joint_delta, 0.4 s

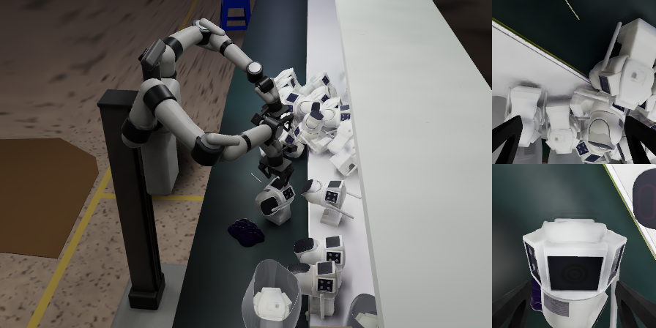R joints -62 31 -64 -100 71 73 5, 425 -34 186, 11 15 -98, 83 -56 1, 72. L joints -82 68 -82 -116 -29 -3 -69, 420 233 266, 26 23 -94, -65 76 1, 89. Camera 477 -1533 1278, -9 82 -56, 99 11 0

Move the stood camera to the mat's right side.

R495478476533497467500494 L500500500500500500500501
